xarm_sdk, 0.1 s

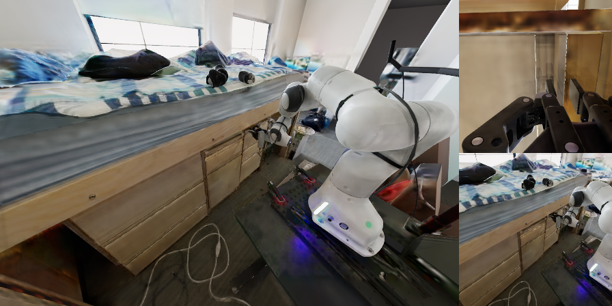R 765 -272 -450, 97 21 -13, 13 2 99, 21. Camera -48 488 111, 66 -46 -59, -54 -84 4
arm.set_servo_cartesian([764.9, -271.5, -450.0, 97.3, -0.7, 102.1])
arm.set_gripper_position(208)

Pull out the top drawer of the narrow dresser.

arm.set_servo_cartesian([768.5, -260.8, -451.1, 97.4, -0.6, 102.9])
